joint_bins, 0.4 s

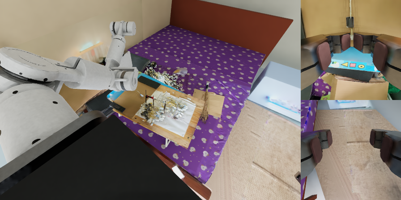R joints 110 -89 72 80 -10 -54 -158, 718 -437 -4, 74 -3 -68, -4 -100 0, 101. L joints -134 -76 61 -66 6 112 106, 485 718 30, 2 -9 -100, -97 -26 0, 16. Torso joints 352. Base. Head 45 50. Camera 44 47 819, 46 45 -76, 70 -71 0

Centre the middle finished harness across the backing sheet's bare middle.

128 128 128 128 128 128 128 255 132 129 130 134 122 120 125 39 128 128 128 128 128 128
